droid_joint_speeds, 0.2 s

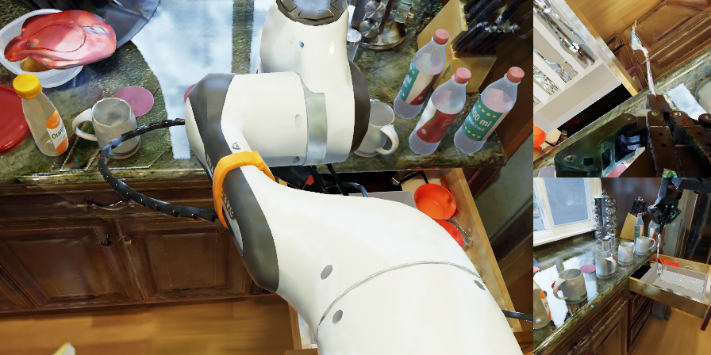R joints -8 -28 25 -136 10 121 37, 440 157 438, 16 1 -99, 43 90 8, 4. Camera -27 197 1091, 54 -4 -84, 7 -99 9

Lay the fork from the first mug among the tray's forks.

[-0.03, 0.09, -0.18, -0.03, -0.12, -0.19, -0.51, 1.00]
